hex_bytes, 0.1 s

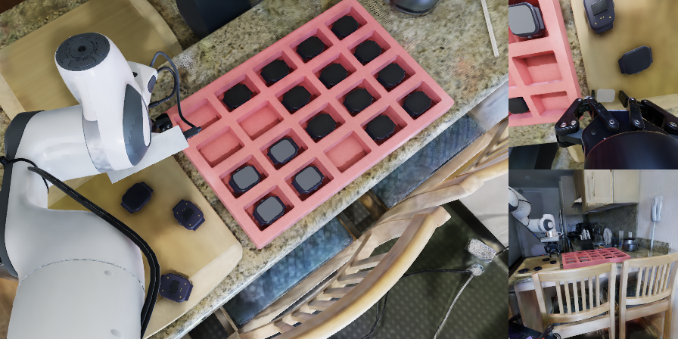R -213 820 342, 1 100 -1, -89 0 -46, 60. Camera 848, 0 94 35, 100 0 0

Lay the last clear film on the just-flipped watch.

800800800800800800535
